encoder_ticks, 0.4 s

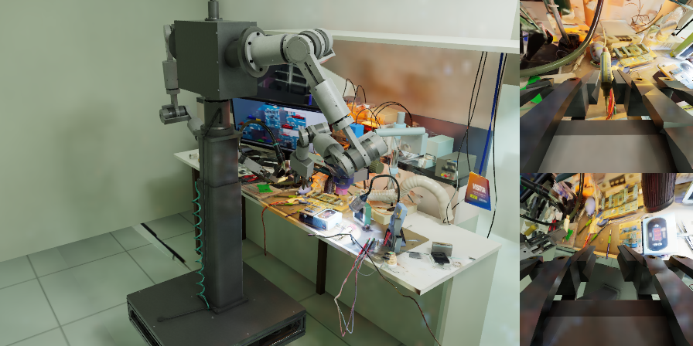R joints 100 -64 -133 -114 15 56 63, 352 -160 199, 41 49 -77, 24 -87 -42, 33. L joints 85 95 -13 -67 56 67 -113, 412 102 123, 77 -22 -59, -19 -98 12, 17. Torso joints 176. Base. Camera -858 -1523 907, 55 76 -34, 81 -59 0
3181,1317,531,754,2222,2684,2768,33,3013,3130,1901,1281,2684,2806,760,17,176,0,0,2048

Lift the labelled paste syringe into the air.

3181,1317,531,754,2222,2684,2768,35,3057,3142,1956,1305,2812,2821,519,10,176,0,0,2048
